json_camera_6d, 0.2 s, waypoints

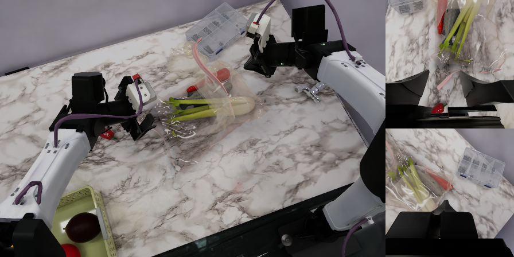R 157 -182 705, -72 -16 68, 43 -87 25, 0. L -135 -49 709, 68 -23 70, 50 84 -21, 87. Camera 743, -1 -33 -95
{"right": {"position": [0.157, -0.182, 0.705], "rotation": [-0.547, -0.472, -0.691, 0.433, -0.867, 0.248], "gripper": 0.000}, "left": {"position": [-0.135, -0.049, 0.709], "rotation": [0.538, -0.492, -0.685, 0.503, 0.839, -0.208], "gripper": 0.087}}

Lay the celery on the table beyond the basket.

{"right": {"position": [0.153, -0.171, 0.707], "rotation": [-0.542, -0.505, -0.672, 0.426, -0.854, 0.299], "gripper": 0.000}, "left": {"position": [-0.113, -0.049, 0.705], "rotation": [0.559, -0.344, -0.755, 0.381, 0.915, -0.135], "gripper": 0.088}}
